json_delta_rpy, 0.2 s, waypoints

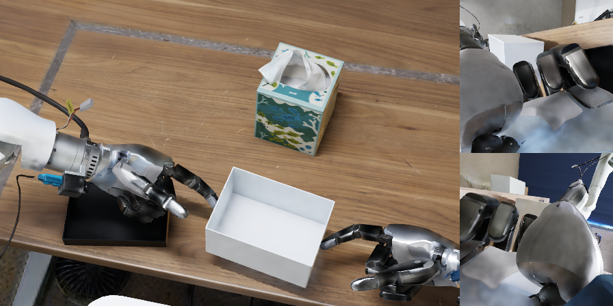R 348 -90 107, -56 83 -8, -71 -42 57, 95, tips -32 -116 241, -31 -228 239, -3 -143 149, 20 -140 146, 38 -145 136. L 385 132 126, -54 -84 -10, 57 -27 -78, 95, tips -32 112 242, -35 223 241, -4 148 149, 15 150 144, 34 154 132. Camera -75 -17 1017, 54 11 -84, 20 -98 0

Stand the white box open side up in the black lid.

{"right": {"position": {"x": 3.2, "y": 26.8, "z": 23.5}, "rotation": {"roll": 1.0, "pitch": -0.3, "yaw": 0.3}}, "left": {"position": {"x": -6.2, "y": 16.7, "z": 19.2}, "rotation": {"roll": -0.7, "pitch": 0.3, "yaw": -0.8}}}
